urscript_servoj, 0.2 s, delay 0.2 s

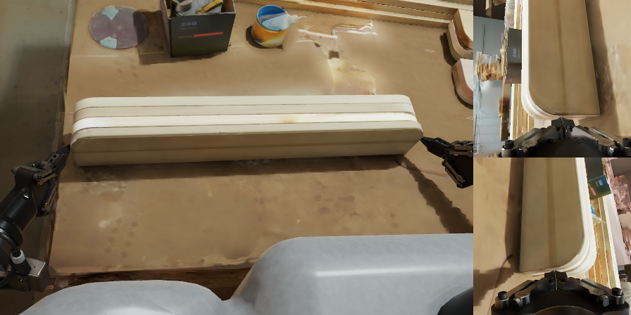R joints -55 -15 -31 122 -9 6 29, 390 -277 56, 75 51 -42, 47 2 88, 0. L joints 51 15 49 -120 14 1 -50, 360 353 59, 88 -35 -30, -32 1 -95, 0. Camera -15 205 741, 46 -16 -87, -7 -99 15
servoj([-0.9580, -0.2556, -0.5427, 2.1227, -0.1542, 0.1121, 0.5053]) # right
rq_move(255) # right
servoj([0.8858, 0.2695, 0.8496, -2.0916, 0.2375, 0.0150, -0.8686]) # left
rq_move(255) # left

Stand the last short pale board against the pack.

servoj([-0.9632, -0.2248, -0.5404, 2.1016, -0.1825, 0.1358, 0.5146]) # right
servoj([0.8878, 0.2413, 0.8474, -2.0804, 0.2522, 0.0088, -0.8829]) # left
